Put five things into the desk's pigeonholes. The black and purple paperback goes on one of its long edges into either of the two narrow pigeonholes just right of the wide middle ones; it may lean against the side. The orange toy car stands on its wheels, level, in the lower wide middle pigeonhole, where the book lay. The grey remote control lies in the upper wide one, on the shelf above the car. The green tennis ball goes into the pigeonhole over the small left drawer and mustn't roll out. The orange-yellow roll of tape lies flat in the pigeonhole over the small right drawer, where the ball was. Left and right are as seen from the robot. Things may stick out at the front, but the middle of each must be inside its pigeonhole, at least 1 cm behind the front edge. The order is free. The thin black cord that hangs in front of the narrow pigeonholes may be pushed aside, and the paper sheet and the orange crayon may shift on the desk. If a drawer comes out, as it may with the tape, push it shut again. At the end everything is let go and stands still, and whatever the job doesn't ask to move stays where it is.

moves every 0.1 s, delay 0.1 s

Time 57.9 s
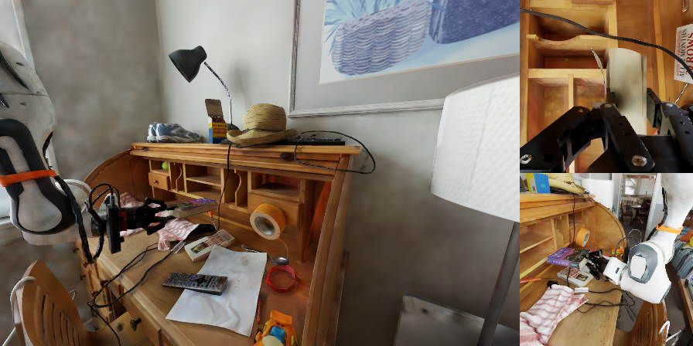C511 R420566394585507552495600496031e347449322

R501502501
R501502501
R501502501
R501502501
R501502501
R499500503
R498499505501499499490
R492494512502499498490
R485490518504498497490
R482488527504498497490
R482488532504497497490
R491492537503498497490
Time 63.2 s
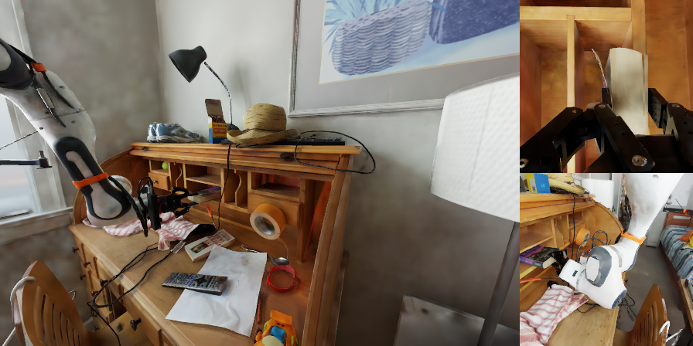C511 R426565429584499555499600502044e351462335

R500500499500500499517
R500500499500500499507
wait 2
R501498499
R501498499
R501498499
R501498499
R501499499
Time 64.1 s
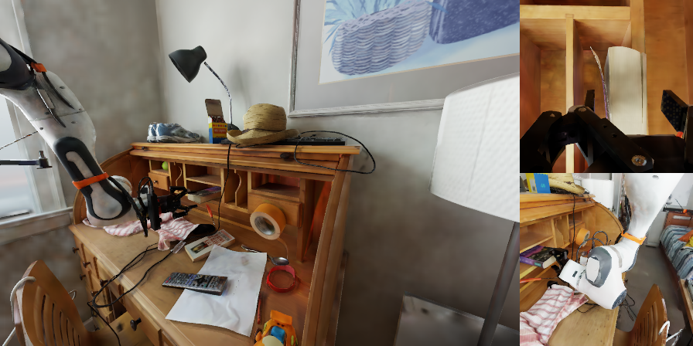C511 R426565429584499555499600502066e351462335

hold
hold
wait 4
R499499502500503500500
R499499504500506500500
R500500508499513500500
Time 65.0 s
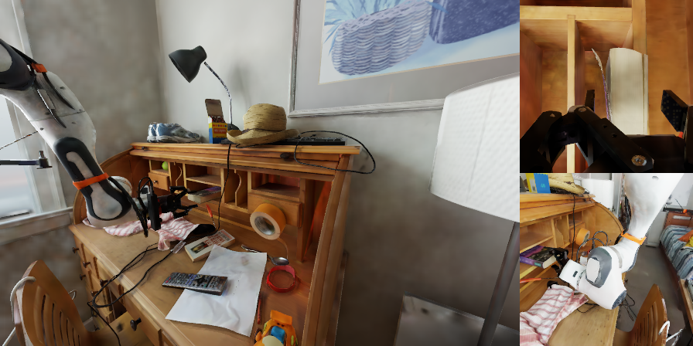C511 R426565429584499554500600502066e351462336

R500500511499517501500
R500502514499518501500
R500504513499514501500
R502506511499513501500
R504506510499514501500
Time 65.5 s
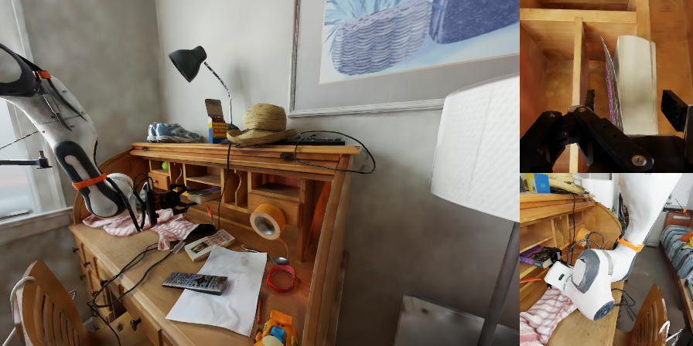C511 R425563431591498541502600501066e349465339

R504505509500515502500
R503505510500513502500
R501505510500512502500
R502505507500509502500
R502505505500506502500
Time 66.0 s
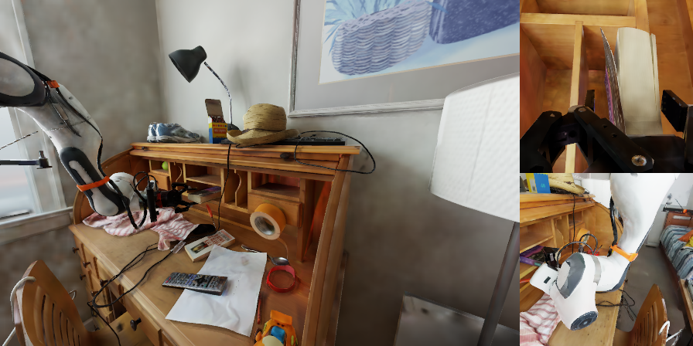C511 R426563433596498529502600500066e348469342

R502505503500504502500
R501504501500504502500
R501504501500504502500
R501503501500504502500
R501503502500503502500
